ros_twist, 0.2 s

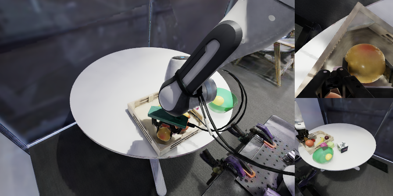R 445 212 39, -11 20 -97, 88 48 -1, 57. Camera 217 496 613, 55 -44 -70, -61 -79 2

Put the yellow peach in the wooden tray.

twist: {linear: {x: 0.000, y: -0.002, z: -0.001}, angular: {x: 0.00, y: 0.00, z: 0.00}}
gripper: {position: 0.017}
